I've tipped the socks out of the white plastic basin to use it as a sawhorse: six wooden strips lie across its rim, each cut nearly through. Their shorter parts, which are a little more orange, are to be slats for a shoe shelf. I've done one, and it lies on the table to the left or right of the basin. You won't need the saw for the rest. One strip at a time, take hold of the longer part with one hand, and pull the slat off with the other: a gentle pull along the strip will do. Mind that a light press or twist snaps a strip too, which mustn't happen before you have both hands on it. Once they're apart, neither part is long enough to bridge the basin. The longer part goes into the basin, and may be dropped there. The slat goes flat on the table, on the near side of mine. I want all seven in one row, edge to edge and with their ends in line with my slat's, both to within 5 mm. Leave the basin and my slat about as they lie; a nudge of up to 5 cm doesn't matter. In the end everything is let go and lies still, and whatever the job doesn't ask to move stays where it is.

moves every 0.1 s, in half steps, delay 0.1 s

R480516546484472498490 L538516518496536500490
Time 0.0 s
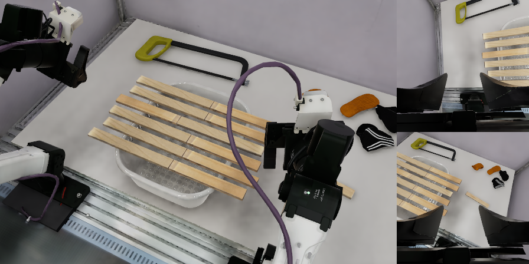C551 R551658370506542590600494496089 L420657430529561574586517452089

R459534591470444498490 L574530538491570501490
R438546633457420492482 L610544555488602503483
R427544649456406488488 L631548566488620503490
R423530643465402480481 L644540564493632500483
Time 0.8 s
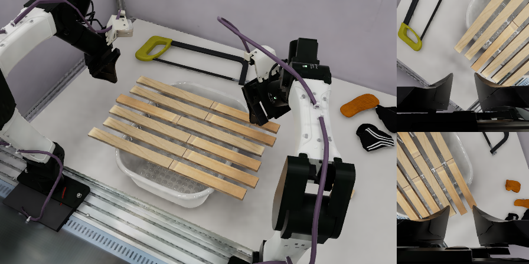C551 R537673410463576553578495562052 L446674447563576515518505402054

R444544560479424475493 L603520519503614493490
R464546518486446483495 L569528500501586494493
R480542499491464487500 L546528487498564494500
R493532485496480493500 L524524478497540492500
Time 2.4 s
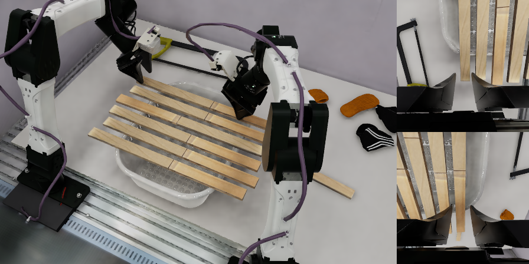C551 R528686421457587526545496589042 L464686453562574475455507411041

L496496498
L496496498
L497496499
L498496501
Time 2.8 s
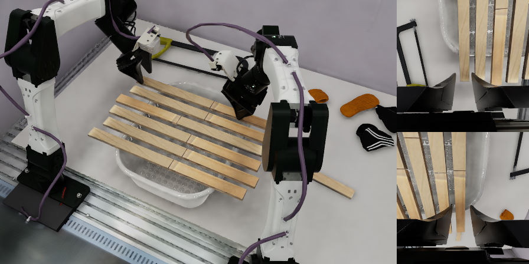C551 R528686421457587526545496589042 L464686452562574474455506411041

L498496501
L498496501
L499496503
hold
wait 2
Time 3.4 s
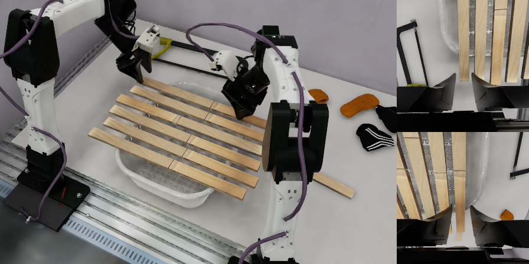C551 R528686421457587526545496589042 L464685452562574474455507411041

R500506500 L499508503499500503500
R498514501497500502500 L499516503495500503500
R500514500 L499516503
R498520501 L499522503495500503500
R498526501494500502500 L500528504493500504500
R498528501493500500500 L500530504492500505500
R498528501491500501500 L500536504490500507500
R498524501494500502500 L500540504490500507500
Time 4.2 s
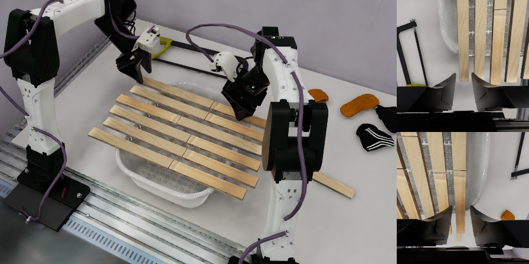C551 R528688421457587525545497589042 L464686452562574474455506411041

R500518500 L502538506490500507500
R500512500 L502532506492500505500
R500512500 L500528504493500504500
R500512500 L500524504495500503500
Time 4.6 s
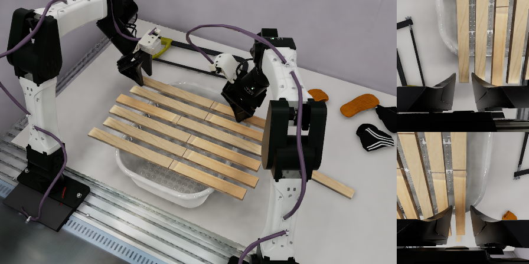C551 R528689421457587524545498589042 L464688452561574472455503411041

R500512500 L500522504
R499510498 L500522504495500503500
R498508501 L500522504495500503500
R497506499 L500520504495500503500
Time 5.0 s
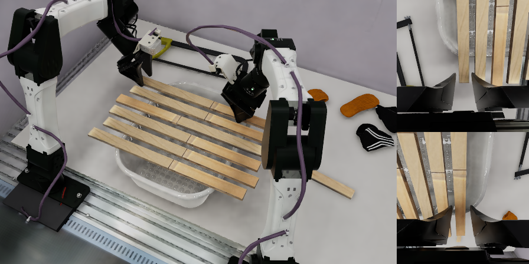C551 R528690421457587523545498589042 L464689452561574471455502411041

R498504501 L500514504
L499504503
hold
L499496503
